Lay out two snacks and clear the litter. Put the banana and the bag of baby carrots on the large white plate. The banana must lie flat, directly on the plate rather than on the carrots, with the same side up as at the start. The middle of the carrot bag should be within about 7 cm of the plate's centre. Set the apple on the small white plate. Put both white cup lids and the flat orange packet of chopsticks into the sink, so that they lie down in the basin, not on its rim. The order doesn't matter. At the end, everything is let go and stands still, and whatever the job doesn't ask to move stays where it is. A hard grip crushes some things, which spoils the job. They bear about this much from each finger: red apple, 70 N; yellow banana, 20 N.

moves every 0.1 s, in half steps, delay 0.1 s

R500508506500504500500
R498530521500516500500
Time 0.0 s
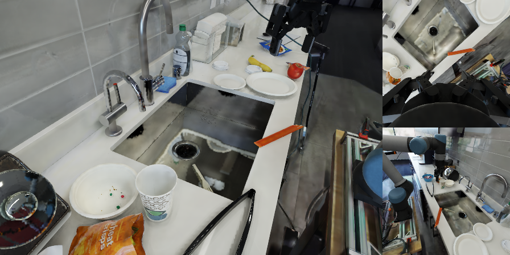C538 R562550386500600499593501536085

R498564543500532500500
R501608567500554500500
R510652587498574499500
R524688599498592499500
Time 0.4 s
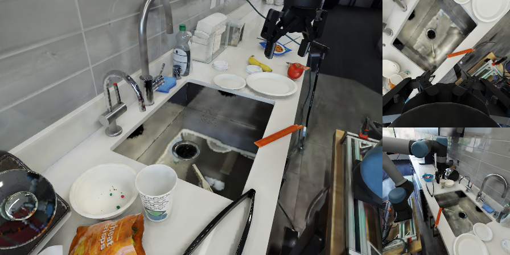C538 R561557392499600500598501522085

R539716599498606499500
R557732590498616499500
R552684562498592499500
R565684547498596499500
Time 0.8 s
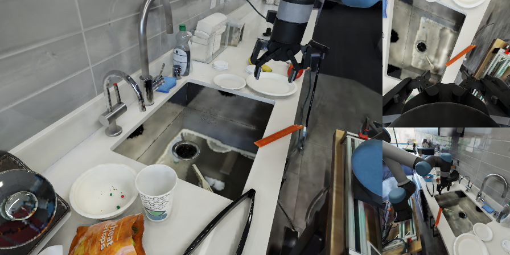C538 R565582405499600500598501478085

R575680529498596499500
R586684515497602497500
R591676501497604497500
R587658487497596497500
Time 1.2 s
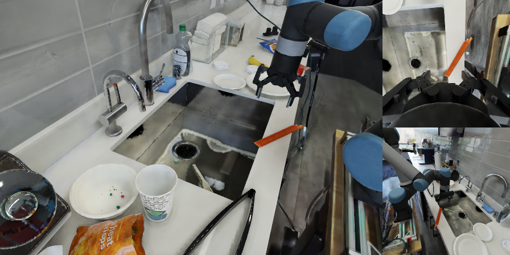C538 R574602410499600501581501442085

R576628478498582499500
R559594477498562499500
R541562477498540499500
R525538482498524499500
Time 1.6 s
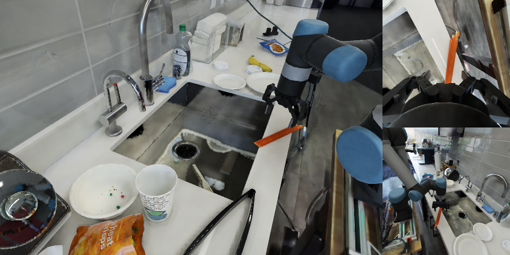C538 R582616409500600501559501419085

R516522484498512499500
R509514486497506500500
R506510487
R505508488
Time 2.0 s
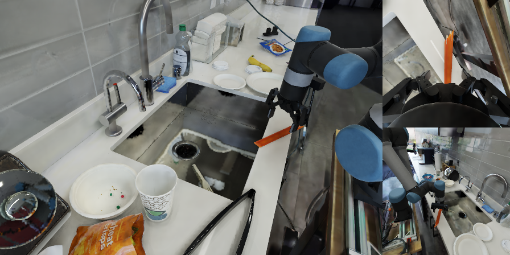C538 R583618408500600501554501416085

R505508488
R502506491
R501504496
hold
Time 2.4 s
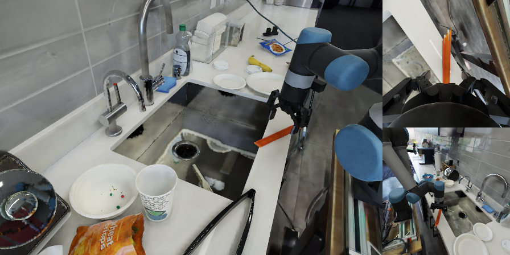C538 R584619406500600500554500416085

hold
hold
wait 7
R500498503501500498460
R500498503501500498460
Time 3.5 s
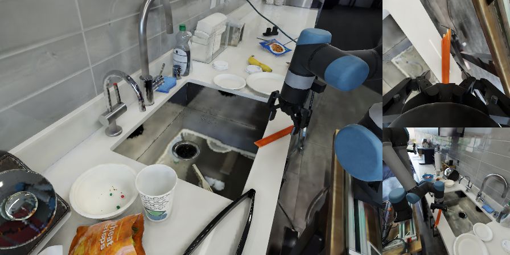C538 R584619406500600500554500416085

R500498503501500498460
hold
R499498502500500500463
R499500502500500500478
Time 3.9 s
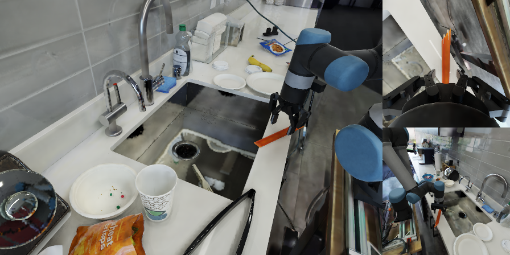C538 R584619406500600500554500416045

R500500500500500500492
R500500500500500500492
R503514503
R508538506
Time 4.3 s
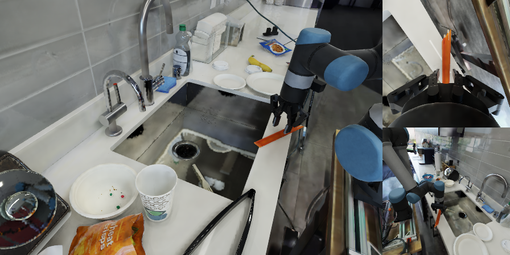C538 R584619407500600500554500416037

R510550506
R510546503
R510536498
R508522494
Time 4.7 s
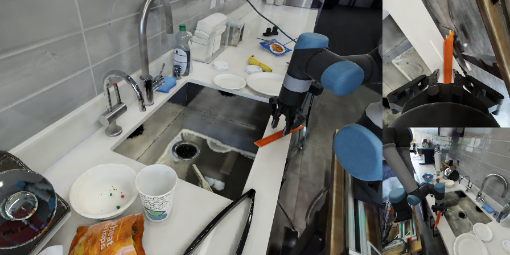C538 R584624409500600501554501416037

R506514490
R505510488
R505508488
R505506488
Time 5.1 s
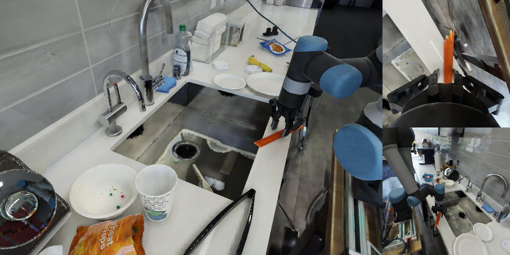C538 R584625409500600501554501416037

R504504493
R502502494
hold
hold
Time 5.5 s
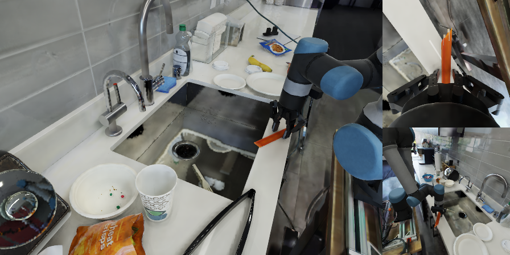C538 R585626407500600500554500416037

hold
hold
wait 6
R499500502500500500489
R499500502500500500489
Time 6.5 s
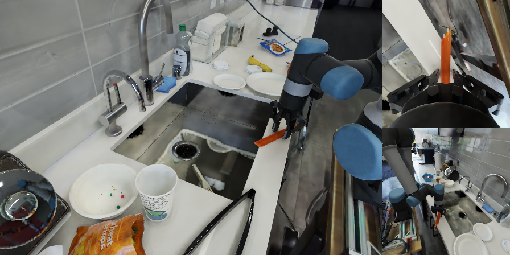C538 R585626407500600500554500416037

R499500502500500500489
R500500503
R500500503
R500500503
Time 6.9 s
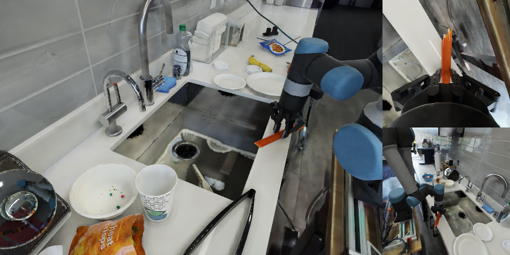C538 R585626407500600500554500416026

R500500503
R499486504
R499460504
R499432502
R500424500
R500438500
